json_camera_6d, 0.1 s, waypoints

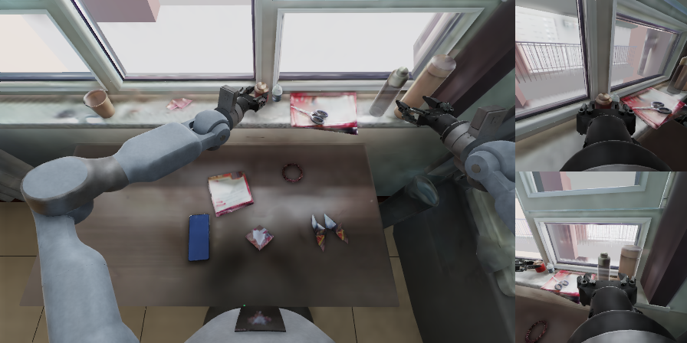R 445 -209 729, -16 -66 73, 98 -16 7, 81. L 12 -284 876, 46 -56 68, 87 45 -21, 50. Camera 906, -1 -43 -91
{"right": {"position": [0.445, -0.209, 0.729], "rotation": [-0.071, -0.734, -0.676, 0.984, -0.163, 0.074], "gripper": 0.081}, "left": {"position": [0.012, -0.284, 0.876], "rotation": [0.192, -0.690, -0.698, 0.866, 0.454, -0.211], "gripper": 0.050}}

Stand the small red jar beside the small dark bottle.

{"right": {"position": [0.445, -0.209, 0.729], "rotation": [-0.082, -0.741, -0.667, 0.983, -0.171, 0.070], "gripper": 0.080}, "left": {"position": [0.019, -0.287, 0.889], "rotation": [0.189, -0.692, -0.697, 0.866, 0.452, -0.214], "gripper": 0.039}}
